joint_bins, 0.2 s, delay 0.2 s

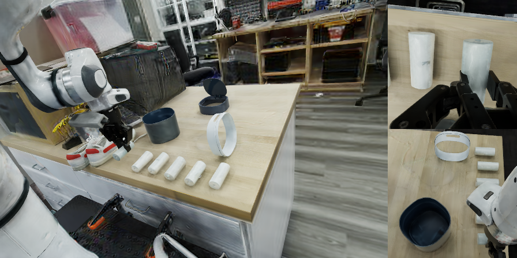R joints -7 7 32 -152 -12 158 31, 377 193 60, 0 -1 -100, -7 100 -1, 28. Camera -21 -418 433, 71 52 -48, 48 -85 -22

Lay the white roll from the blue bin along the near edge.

134 134 120 130 120 132 134 0
